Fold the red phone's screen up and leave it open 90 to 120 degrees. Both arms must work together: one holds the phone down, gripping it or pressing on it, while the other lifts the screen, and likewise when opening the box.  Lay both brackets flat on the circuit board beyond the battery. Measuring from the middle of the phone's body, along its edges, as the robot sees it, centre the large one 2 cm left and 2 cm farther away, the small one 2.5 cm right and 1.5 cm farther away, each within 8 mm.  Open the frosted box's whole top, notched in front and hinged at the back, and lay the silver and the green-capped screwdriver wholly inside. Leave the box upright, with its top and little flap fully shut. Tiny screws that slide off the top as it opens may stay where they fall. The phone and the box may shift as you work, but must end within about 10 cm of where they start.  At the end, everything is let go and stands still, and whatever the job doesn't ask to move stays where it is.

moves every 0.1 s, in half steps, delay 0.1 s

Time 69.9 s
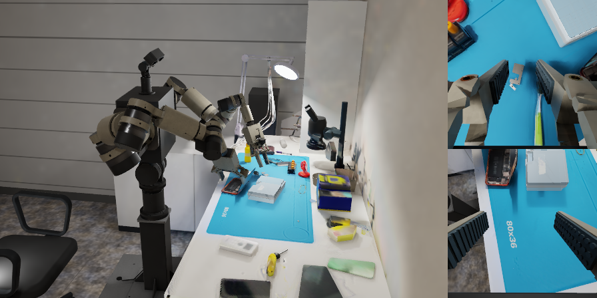C520 R508665622523582552592500460075e437578550 L546685710529589465421502439034e500647786

L504514520501534506500
L506510515502524502500
L503504508500512500500
hold
hold
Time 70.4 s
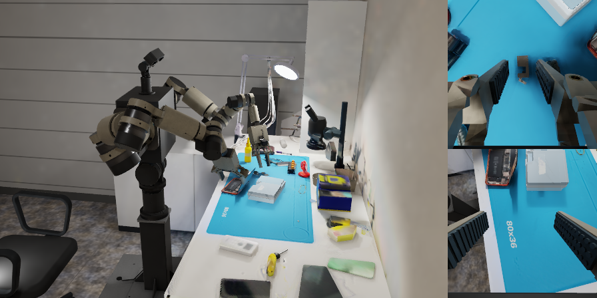C520 R508665622523582552592500460075e437578550 L547687713519590461410500455034e502647792

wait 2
L503512494500498500493
L505524487502496500493
L502528486502496500494
L504528485500496500500
L503522490
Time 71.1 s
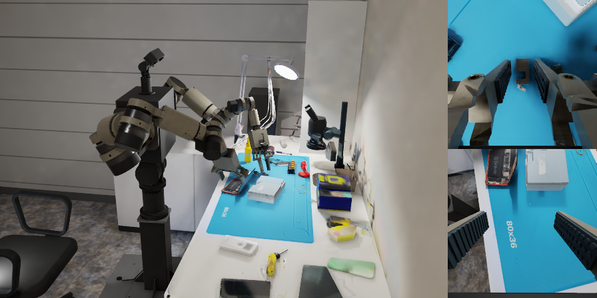C520 R508665622523582552592500460075e437578550 L548693710521590462412500453028e501648790

L501514494
L502508496
L500504498
hold
hold
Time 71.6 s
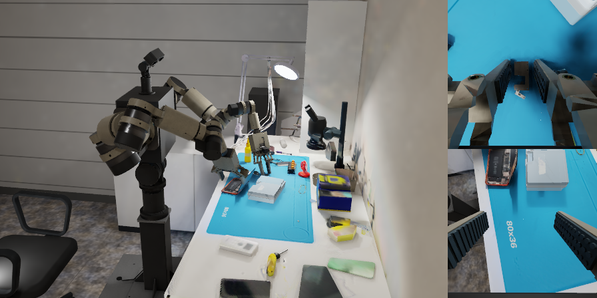C520 R508665622523582552592500460075e437578550 L548695709521590462412500453028e500649789

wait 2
L500502500
hold
L500502500
hold
L500500500
hold
L500498500
L498498502
hold
L502500500500498500472
L502502500498498500472
L502502500498498500484
L502502500500498500483
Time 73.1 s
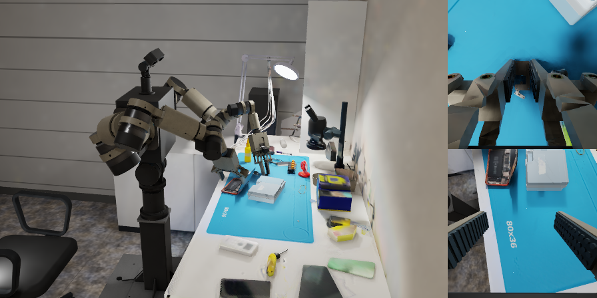C520 R508665622523582552592500460075e437578550 L548695709521590461412500452018e500650789

L500500500500500500483
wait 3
L500498500
L500494500
L500484498500502500490
L498476498500506498490
L496470496500508496490
